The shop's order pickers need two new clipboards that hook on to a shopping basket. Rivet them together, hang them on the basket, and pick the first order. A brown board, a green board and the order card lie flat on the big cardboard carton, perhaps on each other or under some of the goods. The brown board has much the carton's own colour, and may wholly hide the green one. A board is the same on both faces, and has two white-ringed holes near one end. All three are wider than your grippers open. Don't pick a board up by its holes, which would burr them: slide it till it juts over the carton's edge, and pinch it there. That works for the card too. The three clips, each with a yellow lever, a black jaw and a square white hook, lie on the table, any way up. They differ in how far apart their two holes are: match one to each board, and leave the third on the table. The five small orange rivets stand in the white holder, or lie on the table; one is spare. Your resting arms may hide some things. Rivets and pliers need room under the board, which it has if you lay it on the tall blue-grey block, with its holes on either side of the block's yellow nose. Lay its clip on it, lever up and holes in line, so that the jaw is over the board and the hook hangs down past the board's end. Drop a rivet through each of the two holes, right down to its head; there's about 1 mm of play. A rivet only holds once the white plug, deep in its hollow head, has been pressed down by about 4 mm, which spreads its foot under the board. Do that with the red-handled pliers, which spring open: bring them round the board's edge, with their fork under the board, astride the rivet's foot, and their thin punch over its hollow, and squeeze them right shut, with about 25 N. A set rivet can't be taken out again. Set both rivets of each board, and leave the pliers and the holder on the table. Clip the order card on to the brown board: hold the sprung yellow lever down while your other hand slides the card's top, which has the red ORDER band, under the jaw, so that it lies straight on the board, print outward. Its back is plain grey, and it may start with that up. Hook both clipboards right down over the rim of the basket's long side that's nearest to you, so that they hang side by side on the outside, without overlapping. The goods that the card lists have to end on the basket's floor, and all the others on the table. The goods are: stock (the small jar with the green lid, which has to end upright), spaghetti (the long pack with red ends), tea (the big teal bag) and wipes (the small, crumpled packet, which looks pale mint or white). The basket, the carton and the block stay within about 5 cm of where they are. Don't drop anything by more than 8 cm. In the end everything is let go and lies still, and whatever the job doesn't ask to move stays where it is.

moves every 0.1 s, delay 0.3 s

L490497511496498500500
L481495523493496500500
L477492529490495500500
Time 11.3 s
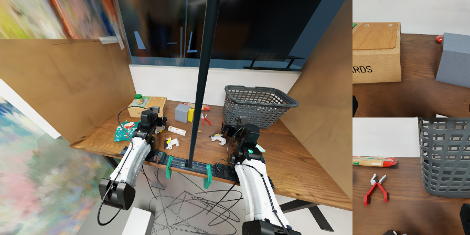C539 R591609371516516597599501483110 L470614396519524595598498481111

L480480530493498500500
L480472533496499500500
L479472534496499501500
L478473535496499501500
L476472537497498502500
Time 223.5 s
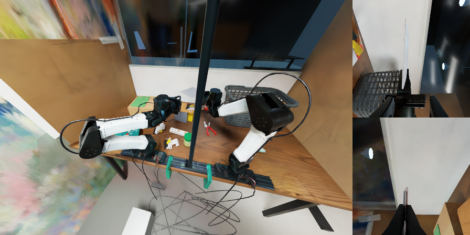C539 R550582428483500598503600501003 L507578396551498586497400500044

R483503499498469501498 L510504496500530503500
R485506498498472501498 L512502495500528503500
R487506496498475501498 L511497493501525502500
R489506497497478501498 L507491494503521501500
R491505497497480501498 L504490497503518501500
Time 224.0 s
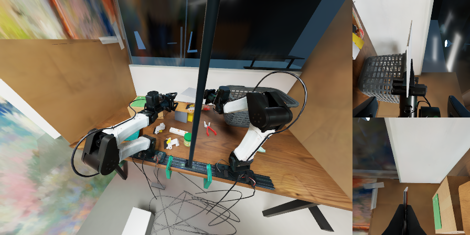C539 R549580429451499587503600502003 L504580400571501570499400502069

R492505498497481501498 L502491499503517501500
R494507498496484501498 L501492499503514501500
R495508498496489501498 L500494497503509501500
R496508498496493501498 L500494496503506500500
R498508499496496501498 L498492498504502500500
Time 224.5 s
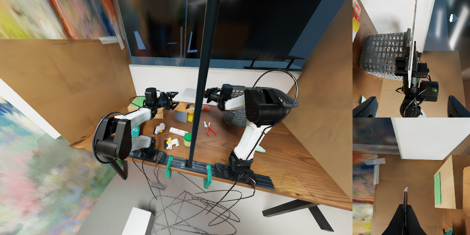C539 R546580430431498573502600504003 L506579401585502552500400504069

R500508501496498501498 L497494501503501501500
R501508502496499502498 L497494502
R501507502496500501498 L497496502
R501505501 L498499501
hold
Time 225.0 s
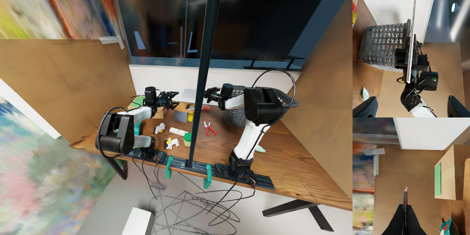C539 R545580429426499567502600503003 L506579400589501546500400503069

hold
hold
hold
L509506505500499500500
L516512508
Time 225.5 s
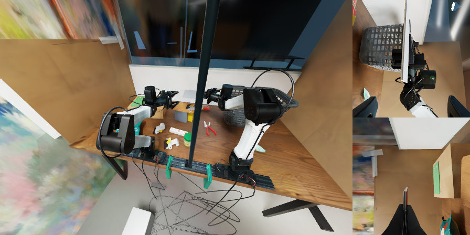C539 R545582429426500567501600500003 L506578400589501546501400502069

L515513508500498500500
L514513508499497500467
L514512509499497500467
L514514509498497501484
L510512506498497501500
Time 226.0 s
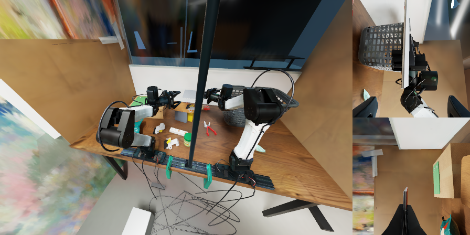C539 R545582429426500567501600500003 L510579402589500545500400499061

L508506505500497500500
L508503505
L509504505
L510503505
L510500505
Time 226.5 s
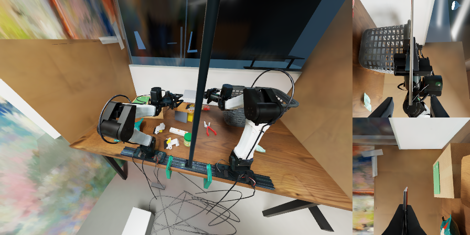C539 R545582429426500567501600500003 L514581405589501546501400500037

L509498505
L507498503
L505498501
L503498501
L503498500
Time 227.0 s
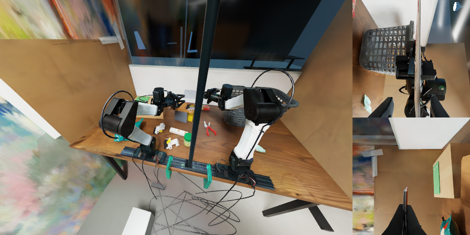C539 R545582429426500567501600500003 L517583407588502547502400501037

L503498500
L503498500
L502499500
hold
hold
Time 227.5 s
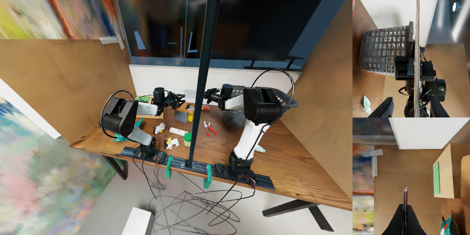C539 R545582429426500567501600500003 L517583407588501547501400500037

hold
L500501500499500500464
L500500500499500500464
L500500500499500500488
L500502500
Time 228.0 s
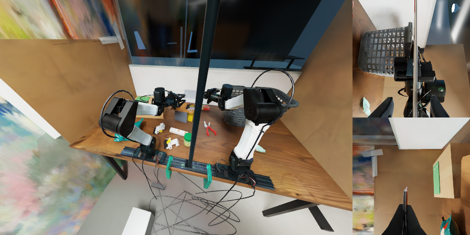C539 R545582429426500567501600500003 L518582407588501548501400500025

hold
L500502500
hold
hold
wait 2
R499499500500499501534
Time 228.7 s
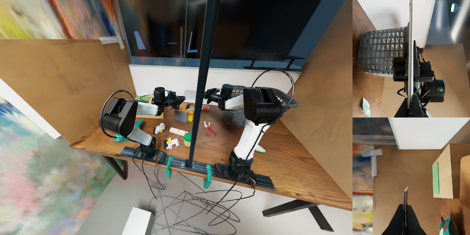C539 R545582429426501567502600501003 L518582407588501548501400499003

R499499500500499501534
R499500500500500500520
hold
hold
hold
hold
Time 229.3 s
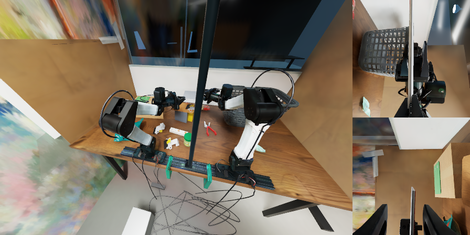C539 R545581429426500567500600500036 L518582407588502548501400501003

hold
hold
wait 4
R511500490
R521501481
R527501474
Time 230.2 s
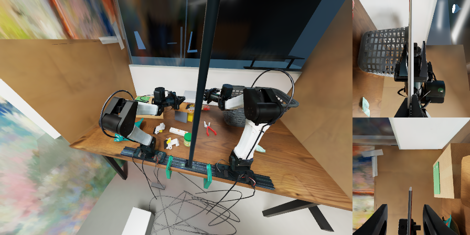C539 R546582429426500567501600501036 L518582407588501548501400501003

R518500478
R513500478502497499500
R511502478502496498500
R513503478501497497500
R510501479502497497500
R507502482501497497500
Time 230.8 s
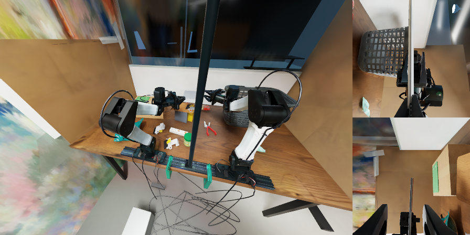C539 R553581424426500567501600501036 L518582407588501548501400501003

R504504486501497497500 L498501501503500502498
R501504488501497496500 L495501502506499504498
R500504489502497496500 L492501504508499505498
R500501489503497495500 L491501504509499505498
R501500490504497495500 L489501505509498506498
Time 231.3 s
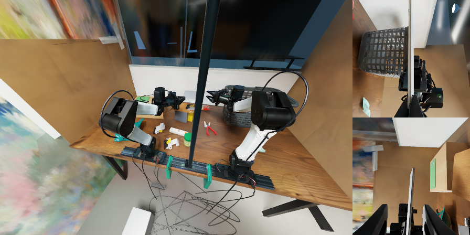C539 R557581419424502565505600503036 L518582407588501548502400500003

R501499492504497496500 L492502504507499505498
R501497493503498498500 L494501502504500503498
R501497494 L496501501
R502497495 L496501501
R502497496 L496501501
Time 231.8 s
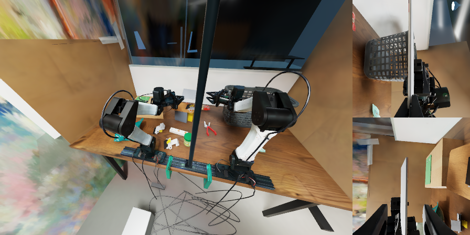C539 R556582417422504562510599506036 L516582408587501550507401489003

R502498496 L496501501
R501500497 L498501500
R500502498
R500503499
R500504499
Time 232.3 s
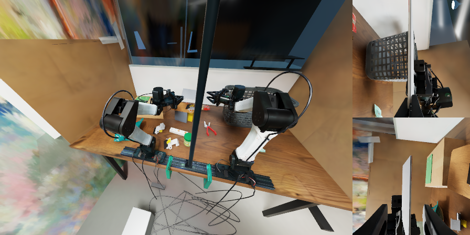C539 R556581417422504562511599508036 L515582409587502550508401488003

R500504499
R500503500
hold
hold
R499500498502498496500 L493499504508498504498
